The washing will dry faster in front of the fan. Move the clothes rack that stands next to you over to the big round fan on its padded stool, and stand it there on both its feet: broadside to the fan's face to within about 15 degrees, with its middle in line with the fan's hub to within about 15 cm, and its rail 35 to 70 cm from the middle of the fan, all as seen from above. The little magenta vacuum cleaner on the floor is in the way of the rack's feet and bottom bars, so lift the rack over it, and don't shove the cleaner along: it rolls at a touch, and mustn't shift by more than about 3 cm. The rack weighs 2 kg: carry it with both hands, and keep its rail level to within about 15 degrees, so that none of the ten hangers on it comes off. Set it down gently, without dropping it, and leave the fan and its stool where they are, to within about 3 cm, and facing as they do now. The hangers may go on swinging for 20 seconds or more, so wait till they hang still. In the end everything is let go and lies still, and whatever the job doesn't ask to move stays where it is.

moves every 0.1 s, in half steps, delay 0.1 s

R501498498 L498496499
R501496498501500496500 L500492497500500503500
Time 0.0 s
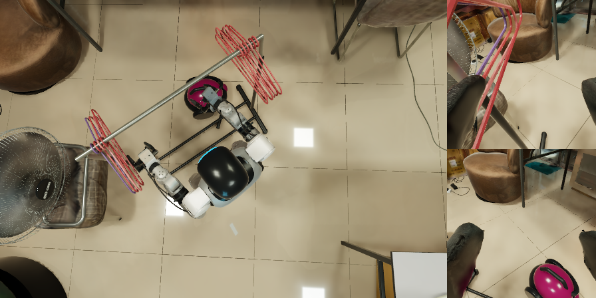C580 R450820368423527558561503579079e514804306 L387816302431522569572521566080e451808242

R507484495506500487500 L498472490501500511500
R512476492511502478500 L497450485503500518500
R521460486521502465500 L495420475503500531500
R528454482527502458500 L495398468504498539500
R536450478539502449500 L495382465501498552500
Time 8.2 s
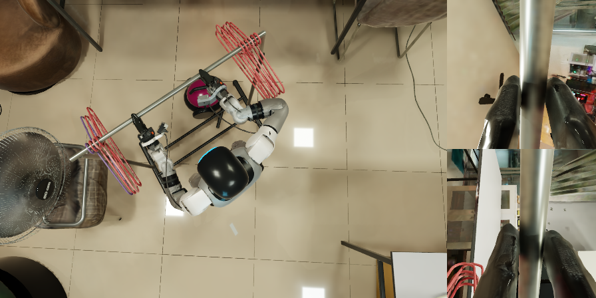C580 R458773370432499573502400500019e529777334 L395770326459458581474590534019e434803252

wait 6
L501500498
R501500498 L503500497
R504500495498500499490 L505500494498500499490
R506500492 L506500492
R509500492 L508498491
R510500490497500497490 L509498489497502497490
R510490490 L509490489
R510482490 L510482490
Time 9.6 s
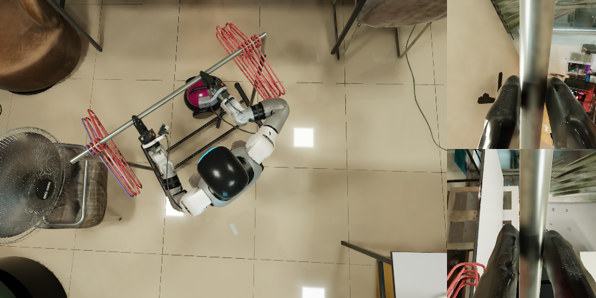C580 R459773368431501573501400502019e530776334 L396770324458459581475591532019e435803250

R508468494 L508468491
R505456494 L506454489500500500490
R500436497 L503434490
R500422500502500501490 L504420493502498501490
R495410503500498500490 L501406493
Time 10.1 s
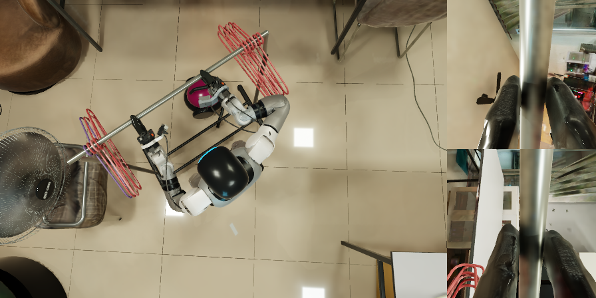C580 R459764366431502573500400503019e529771336 L397762323457461581475592531019e432801251

R493404505e485456516 L501400493500498500490
R486398507498496499490e480454515 L498394490498496499490
R484394510497494497490 L496394492498494499490
R480394515497492495490 L496394492498492499490
R479394516497490495490 L495394491497492500490
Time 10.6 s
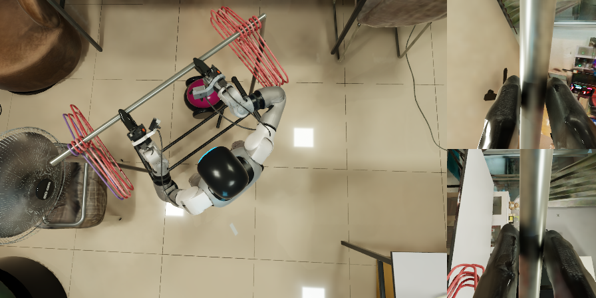C580 R456740367428500570502400501019e525759340 L396737321453460579474591531019e423792260

R471398520495488496490 L495394491497488500490
R465402523494486495490 L492394491494486501490
R448410529494476495490 L491402485494478501490
R433418538492468494490 L492410481494470501490
R399456531494456492490 L485446462493458499490
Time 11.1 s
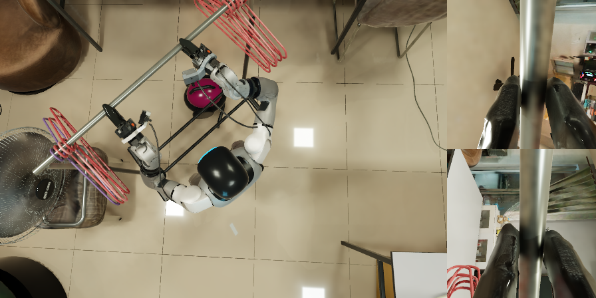C580 R449713370420497561503400499019e516747341 L395711316444459572470591529019e416774269

R375486520494450492490 L477474443493450499490
R367512489492450494490 L465498422493450499490
R373514463492456494490 L464496411496456502490
R387512439494462495490 L462494401499462504490
R396506425495468496490 L461492396500468503490
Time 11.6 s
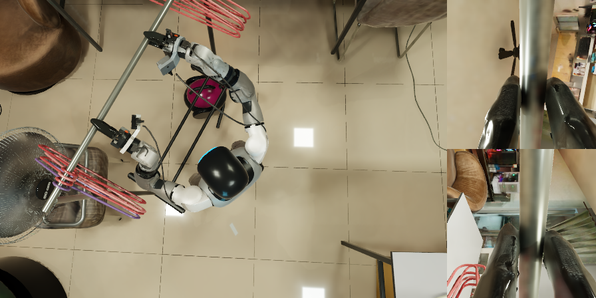C580 R423709370406500533500400501019e497741338 L390707301424462552464592515019e413766267

R409502412497472497490 L464494393500472503490
R415500408498474499490 L465494391500476500490
R426502401497478497490 L466496390500480500490
R431502397498480496490 L468498388500482500490
R440502394498482496490 L470500388500486500490
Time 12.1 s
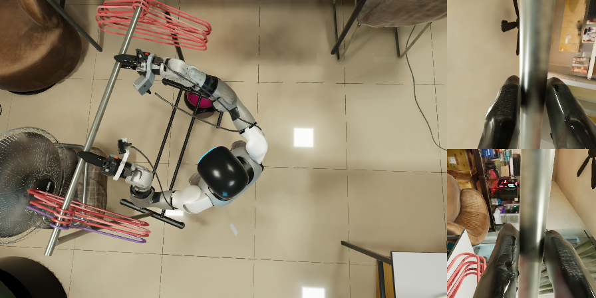C580 R402710351401500514500400502019e483738330 L383706277416460536460592508019e411768251

R442502391500484497490 L474498386500486500490
R449502389500484500490 L477500383502488501490
R452504385500486500490 L479500380502488501490
R455508381500486500490 L481506378500488503490
R460512382500488500490 L482510377502488504490
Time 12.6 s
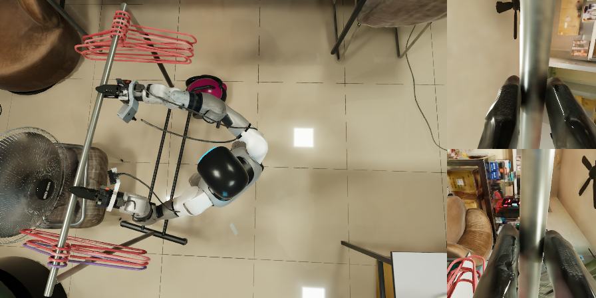C580 R389713327400502504498400503019e474738321 L378709252412462528461592504019e415773236

R463526387500488500490 L483522382500490503490
R467536392500490500490 L485532389499494502490
R473552403501494498490 L486548403496496502490
R480564414 L488560413
R488582433 L489576434
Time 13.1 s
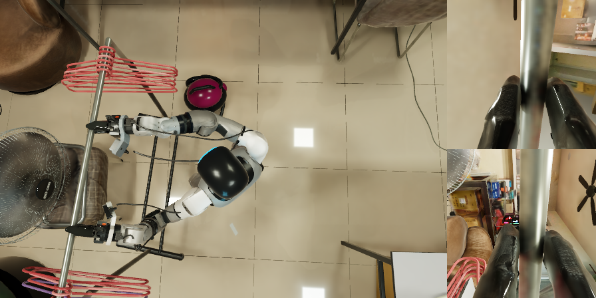C580 R381721302400501495499400502019e467743312 L374718225410460519460592503020e421783230

R492592447 L492586450493506502490
R497600466 L494592469493506502490
R501602477 L496594479493508502490
R504600485500506503490 L498594493492510504490
R505598491502506504490 L500592497492510504490
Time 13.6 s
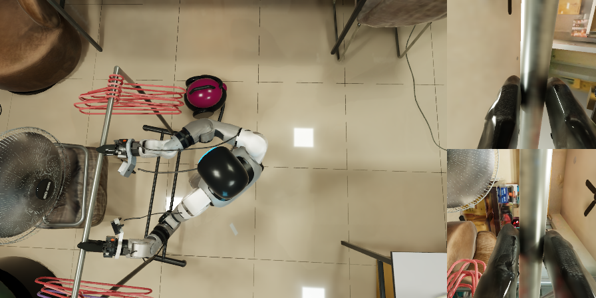C580 R380744289400503495497400503019e465756309 L372741213410461518461592504020e431795230

R505594497502506504490 L500588503492510504490
R505588497502506504490 L501584506493508502490
R506582499503506503490 L502578507493508502490
R504576501505504504490 L502574507493508502490
R503568500505504504490 L502566507493508502490
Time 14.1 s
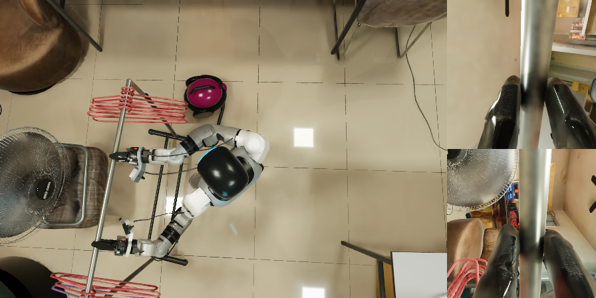C580 R382766288400503497497400504019e466770308 L372763212411459520460591505020e441803232

R501564498 L501560506494508501490
R501556498 L501550506494506501490
R501548498 L502542507494506501490
R500538500 L502532507494506501490
R500530497 L502524504494506501490
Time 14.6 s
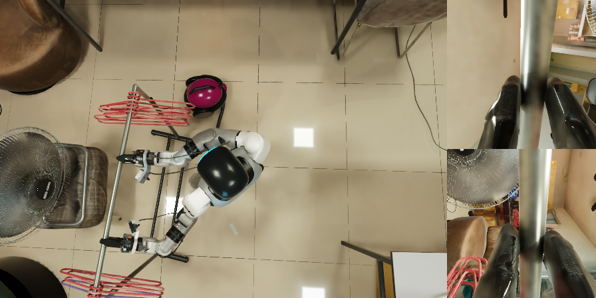C580 R382778288400503499497400503019e468776306 L372776212411459520459591505020e445805233

R501522498 L502516504494506501490
R503518497 L503512503494506501490
R502512494 L503506500496506499490
R502512494 L503506497
R502512494 L501504498
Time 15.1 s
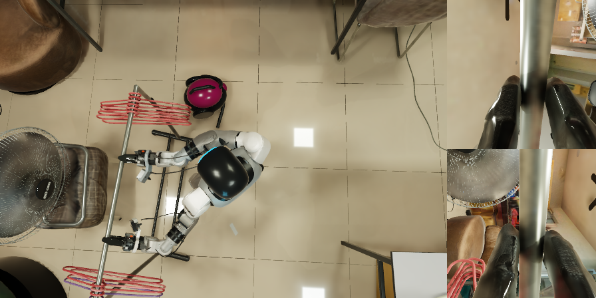C580 R382782289400501499499400502019e469778305 L372780213412458522458590505020e446805232

R502512494 L501504498
R502512494 L501504498
R502512494 L503504497
R502512494 L501504498
R501510496
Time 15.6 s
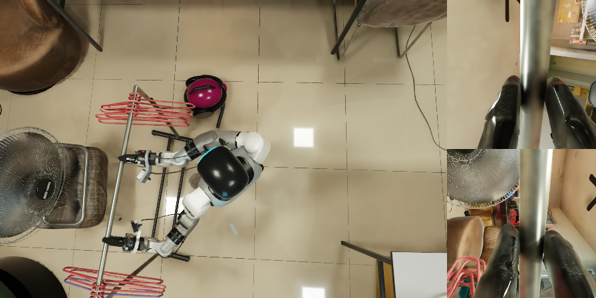C580 R382782289400500499500400502019e469778304 L372780213412458523458591505020e446804231

R501510496
R501510498
R501510498
R501508498
R501508498
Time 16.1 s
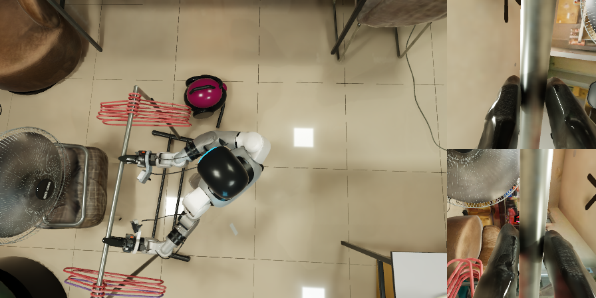C580 R382782288400499500501400501019e469778304 L372780212412458523458591505020e447804231

R500508497
R500508497
R500508500
R498506499
R500506497
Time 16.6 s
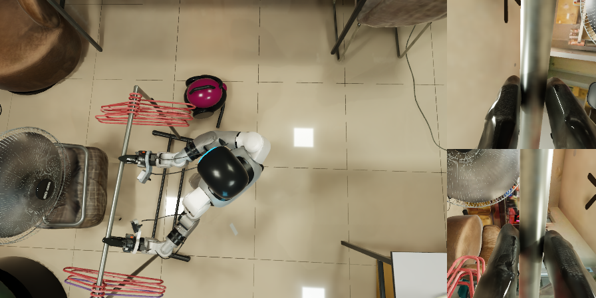C580 R382782288400499500501400501019e469778304 L372780213412459524459591505019e447804231

R500506500
R501506498
R501506498
R501504498
R500504500
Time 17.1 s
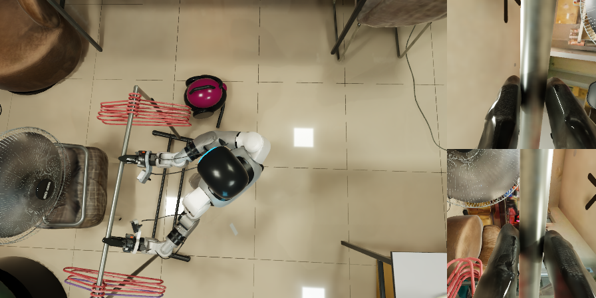C580 R382783288400499500501400501019e469778304 L372780213412459524459591505019e447804231

R500504500
R500504500
R500504500
hold
hold
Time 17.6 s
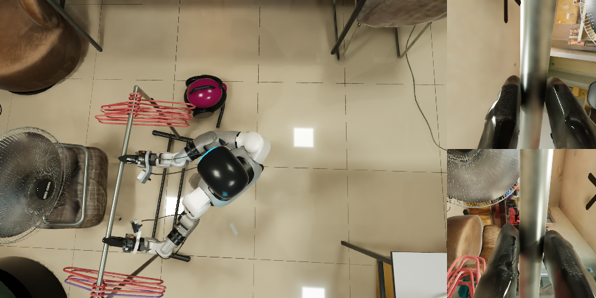C580 R382783288400499500501400501019e469778304 L372780213412459524459591505019e447804231

hold
hold
hold
hold
hold
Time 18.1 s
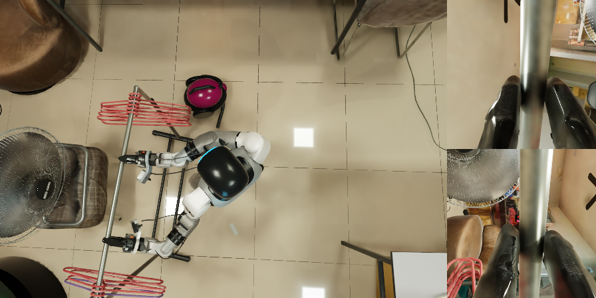C580 R382783288400499500501400501019e469778304 L372780213412459524459591505019e447804231

hold
hold
hold
hold
hold
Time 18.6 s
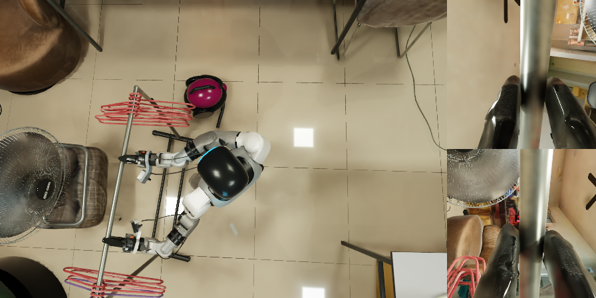C580 R382783288400499500501400501019e469778304 L372780213412459524459591505019e447804231

hold
hold
hold
hold
hold
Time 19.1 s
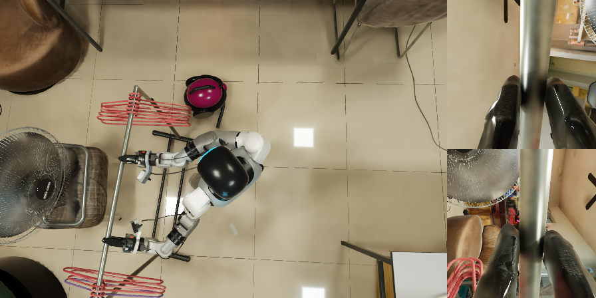C580 R382783288400499500501400501019e469778304 L372780213412459524459591505019e447804231

hold
hold
hold
hold
hold
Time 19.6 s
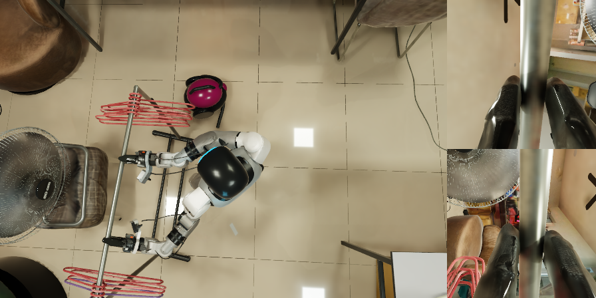C580 R382783288400499500501400501019e469778304 L372780213412459524459591505019e447804231

hold
hold
hold
hold
hold
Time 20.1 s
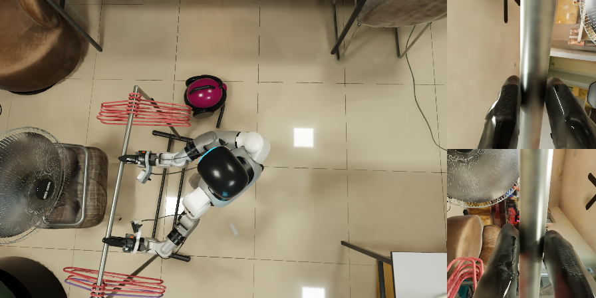C580 R382783288400499500501400501019e469778304 L372780213412459524459591505019e447804231

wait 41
R500500500500500500527 L500500500500500500527
R500500500500500500527 L500500500500500500527
R500496500499500502520 L500498500499500502521
R499488502 L500492500
R498488499 L500496500
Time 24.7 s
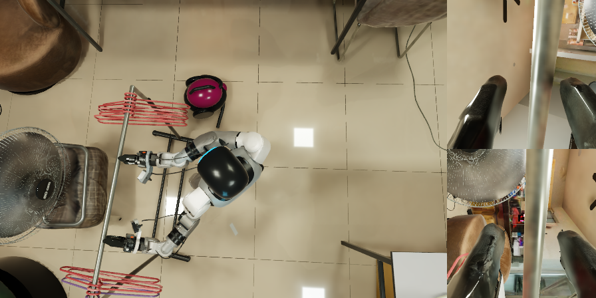C580 R382784288400502500498400502044e469778304 L372781213412459523459591505045e447804231

R498490499
R500492500
R507496501502500501518 L506504499500500500517
R516498500502500501518 L513508497500500500517
R537502499500500500526 L533516494500500500526
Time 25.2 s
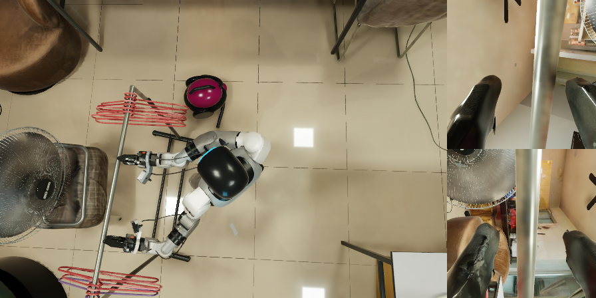C580 R383783288400500500500400503057e470779305 L373781212412459524459591504058e448804231

R554502497502500501518 L549522491500500500519
R568500493502498501509 L561522488500500503509
R571496489 L563518487
R560494490 L553514489
R547494490 L542512490
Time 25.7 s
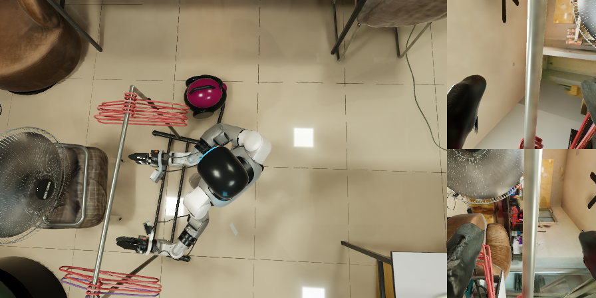C580 R395784289400501500499400502078e475784312 L384787210412460524459591504079e456806230

R527496496 L525506495
R512498502 L511502496
R503498503 L505500497
R502500504 L504500495
R501500506 L504500495
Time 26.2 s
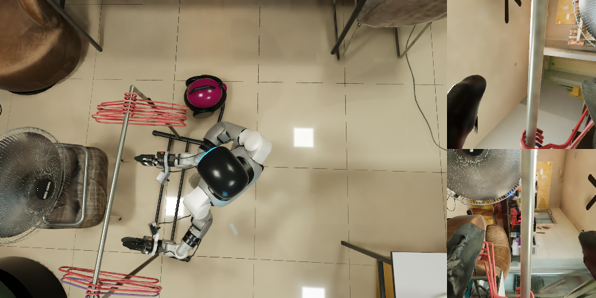C580 R399784287400500499500400502078e477785314 L387788210412458524458591505079e459806230

R501498506 L504500495
R500498503 L504500495
hold
hold
hold
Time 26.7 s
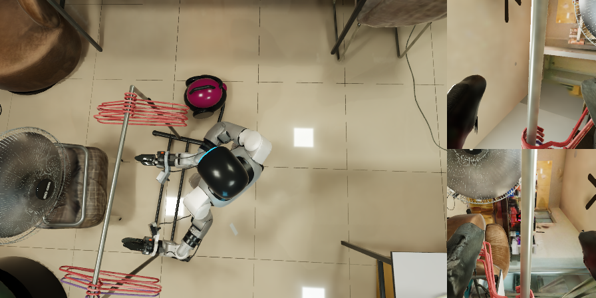C580 R400784288400500499500400502078e478785314 L388788209412459523458591504079e459806230

hold
hold
hold
hold
hold
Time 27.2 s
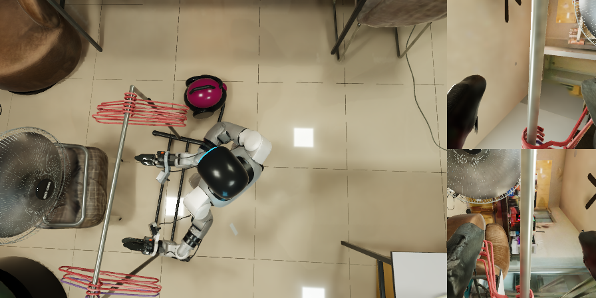C580 R400784288400500499500400502078e478785314 L388788209412459523458591504079e459806230

hold
hold
hold
hold
hold
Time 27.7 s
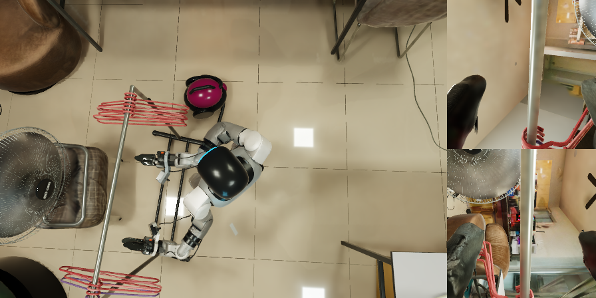C580 R400784288400500499500400502078e478785314 L388788209412459523458591504079e459806230

hold
hold
hold
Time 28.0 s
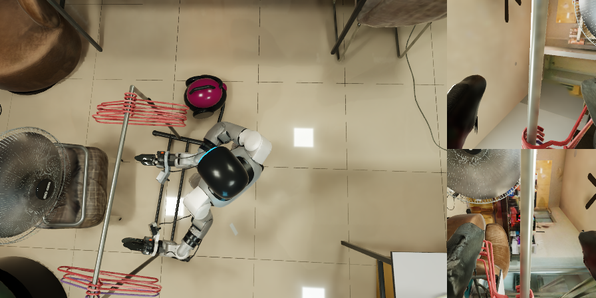C580 R400784288400500499500400502078e478785314 L388788209412459523458591504079e459806230

hold
hold
hold
hold
hold
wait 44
done
